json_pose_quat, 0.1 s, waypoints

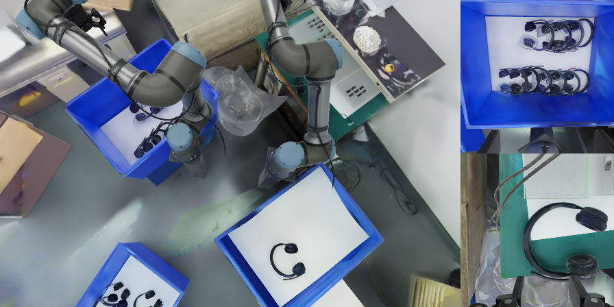R 745 -112 216, -12 -10 -99, -74 -66 16, 45. L 268 603 446, -9 -12 -99, 78 -62 0, 87. Camera -316 -36 1375, 23 4 -97, 17 -99 0
{"right": {"position": [0.745, -0.112, 0.216], "rotation": [0.073, 0.909, -0.408, -0.033], "gripper": 0.045}, "left": {"position": [0.268, 0.603, 0.446], "rotation": [0.033, 0.898, 0.434, -0.069], "gripper": 0.087}}

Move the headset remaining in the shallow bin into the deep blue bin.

{"right": {"position": [0.724, -0.189, 0.227], "rotation": [0.073, 0.909, -0.409, -0.033]}, "left": {"position": [0.269, 0.602, 0.447], "rotation": [0.033, 0.897, 0.435, -0.070]}}
